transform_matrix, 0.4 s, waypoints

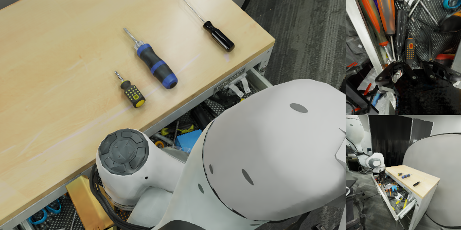R 480 182 -105, 6 -2 -100, 99 -14 6, 42. Camera 228 276 767, 39 -29 -87, -60 -80 0
matrix: 0.136 0.989 0.055 0.480 0.991 -0.136 -0.016 0.182 -0.009 0.057 -0.998 -0.105; gripper: 0.042

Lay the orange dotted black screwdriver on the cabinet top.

matrix: 0.145 0.987 0.066 0.479 0.989 -0.145 -0.010 0.184 0.000 0.066 -0.998 -0.106; gripper: 0.000
